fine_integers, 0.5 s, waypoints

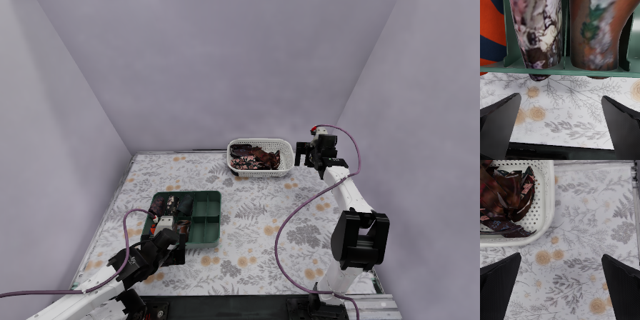R 522 -352 204, 82 -5 -57, -6 -100 0, 92. L 175 220 79, 58 5 -81, 3 -100 -4, 92. Camera -59 -36 854, 67 -2 -74, -2 -100 0
52231,-35229,20422,27556,-879,14529,9237,17506,21986,7877,-29509,-242,-9403,9150

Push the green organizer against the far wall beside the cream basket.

52231,-35230,20424,27556,-879,14530,9238,23418,21121,7332,-29664,-155,-10244,9249
